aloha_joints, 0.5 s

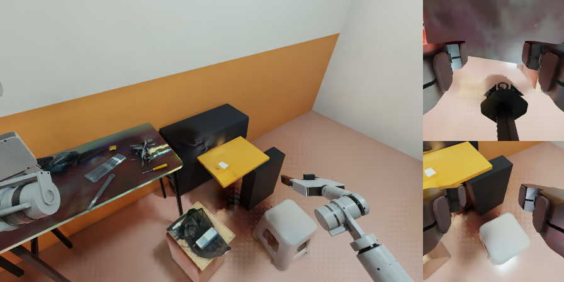R joints 111 -87 70 82 -9 -54 -159, 734 -429 -26, 76 -1 -65, 0 -100 1, 101. L joints -141 -82 73 -80 10 130 -20, 503 662 117, 0 0 -100, 67 -74 0, 102. Torso joints 290. Base. Camera 57 1 779, 77 0 -64, 0 -100 0
[-2.460, -1.428, 1.279, -1.398, 0.178, 2.277, -0.357, 1.00, 1.934, -1.521, 1.228, 1.427, -0.152, -0.940, -2.770, 1.00, 0.290, 0.000, 0.000, 0.000]

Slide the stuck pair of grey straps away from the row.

[-2.460, -1.428, 1.279, -1.398, 0.178, 2.277, -0.357, 1.00, 1.934, -1.521, 1.228, 1.427, -0.152, -0.940, -2.770, 1.00, 0.290, 0.015, -0.008, -0.050]
